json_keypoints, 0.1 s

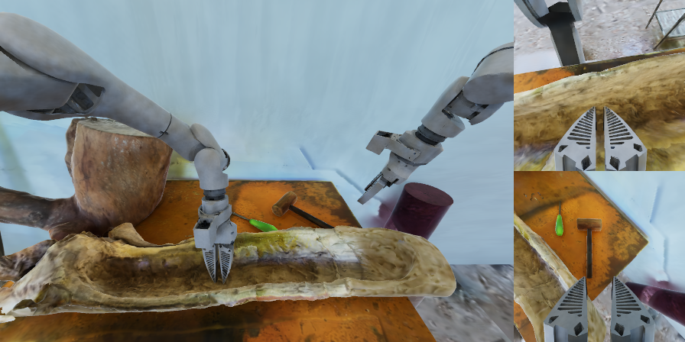R 380 -343 206, 31 17 -94, 74 -66 12, 60. L 197 124 49, -34 -3 -94, 13 99 -7, 17. Base. Camera -117 24 581, 87 -1 -50, -1 -100 1
{"right": {"points": [343.3, -363.2, 318.8, 350.4, -316.7, 201.4, 409.4, -369.7, 211.2]}, "left": {"points": [237.6, 127.2, 161.7, 199.5, 142.3, 47.4, 194.7, 106.1, 50.1]}, "base": [0.0, 0.0, 0.000]}

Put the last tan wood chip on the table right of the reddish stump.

{"right": {"points": [343.5, -363.2, 318.6, 350.3, -316.5, 201.2, 409.7, -369.9, 211.0]}, "left": {"points": [236.6, 126.8, 162.5, 198.2, 140.8, 48.3, 193.7, 106.6, 50.9]}}
